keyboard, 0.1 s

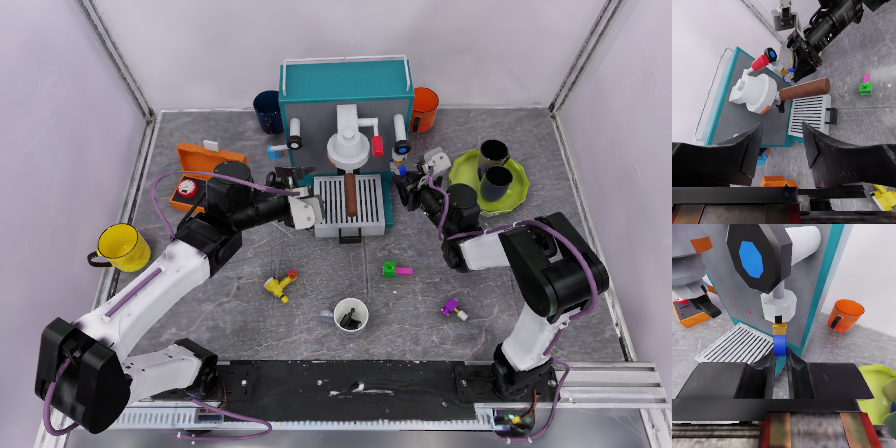R 121 815 580, -53 3 85, 85 0 53, 15. L -57 698 475, 84 24 48, 19 69 -70, 60. Camera 952, -2 87 49, 100 2 0

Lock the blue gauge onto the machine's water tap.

R> r2 x15
